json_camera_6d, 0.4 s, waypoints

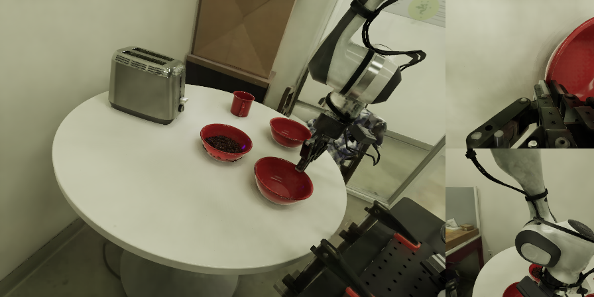R 222 54 690, -44 83 34, -66 -5 -75, 7. Camera 433, 23 -80 -55
{"arm": {"position": [0.222, 0.054, 0.690], "rotation": [0.612, 0.553, -0.565, -0.656, -0.045, -0.754], "gripper": 0.007}}

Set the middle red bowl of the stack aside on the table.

{"arm": {"position": [0.222, 0.054, 0.691], "rotation": [0.613, 0.553, -0.564, -0.655, -0.043, -0.754], "gripper": 0.030}}
